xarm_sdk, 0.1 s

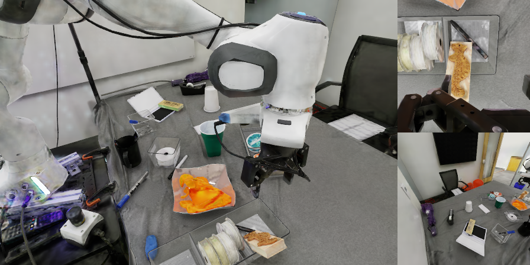R 535 -472 186, -6 -2 -100, 100 -4 -6, 84. Camera 264 -728 588, 32 76 -56, 90 -44 -8
arm.set_servo_cartesian([535.0, -472.0, 186.1, -176.7, 1.1, 88.0])
arm.set_gripper_position(846)

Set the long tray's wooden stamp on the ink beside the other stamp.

arm.set_servo_cartesian([492.0, -529.9, 195.4, -180.5, -0.6, 85.6])
arm.set_gripper_position(848)
